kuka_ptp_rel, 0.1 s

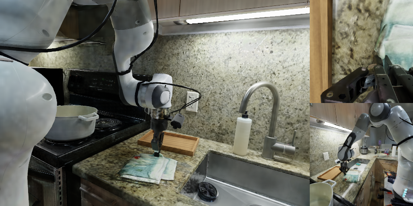R joints 4 28 0 -120 1 149 -102, 582 39 9, 0 0 -100, -97 -25 0, 9. Camera -77 -314 377, 85 49 -19, 51 -86 5

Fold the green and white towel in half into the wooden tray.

PTP_REL {A1 -0.30, A2 -1.93, A3 0.24, A4 -0.33, A5 0.33, A6 -0.59, A7 0.00}
GRIP(0.0)
